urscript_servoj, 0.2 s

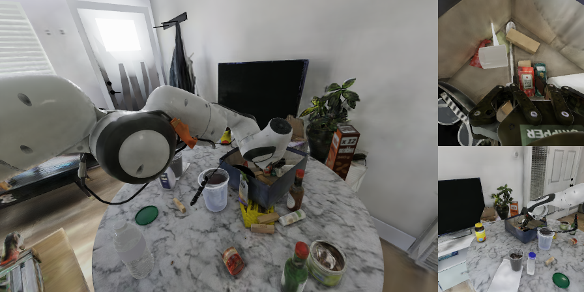R joints -7 79 -6 -45 44 142 111, 859 -96 32, 43 28 -86, 51 -86 -3, 42. Camera 227 -353 524, 66 58 -47, 63 -77 -7
servoj([-0.1207, 1.3838, -0.1021, -0.7847, 0.7728, 2.4828, 1.9378])
rq_move(132)

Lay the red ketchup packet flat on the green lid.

servoj([-0.1248, 1.4010, -0.1121, -0.7632, 0.7640, 2.4737, 1.9436])
rq_move(131)
